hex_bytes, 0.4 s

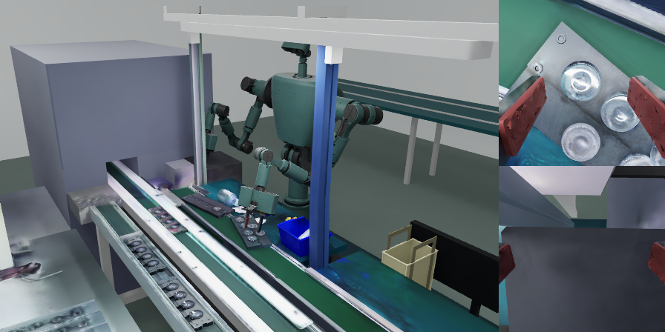R -253 758 2184, -23 96 -16, -58 0 81, 86. L 11 798 1504, -21 93 -29, -83 -1 55, 51. Camera 863, 0 34 94, 100 0 0

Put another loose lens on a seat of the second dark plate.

80080080080080080000073E7F675A61184FCB0676
